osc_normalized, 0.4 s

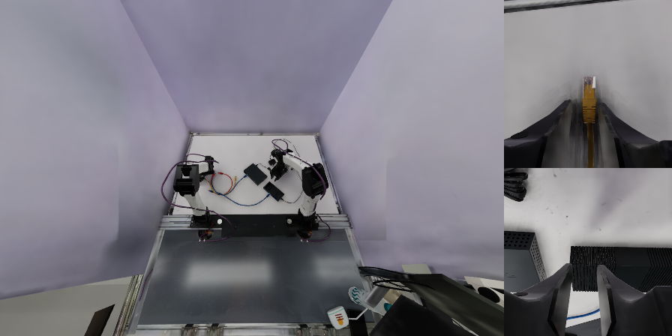R 281 -145 56, 0 0 -100, -70 -71 0, 22. L 308 433 21, 6 85 -52, 100 -9 -2, 27. Camera -171 11 954, 52 0 -86, -1 -100 -1

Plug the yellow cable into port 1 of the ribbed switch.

[0.000, 0.000, 0.000, 0.000, 0.000, 0.000, 0.52, 0.001, -0.001, 0.002, -0.005, -0.002, -0.001, 0.38]
